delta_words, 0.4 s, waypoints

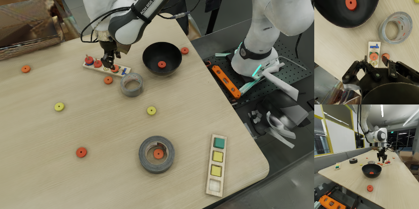R -181 736 582, 2 100 0, -31 1 -95, 59. Camera 795, 0 89 46, 100 0 0

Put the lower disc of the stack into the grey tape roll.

R left 10 down 33 near 1 tipleft 1 close 1
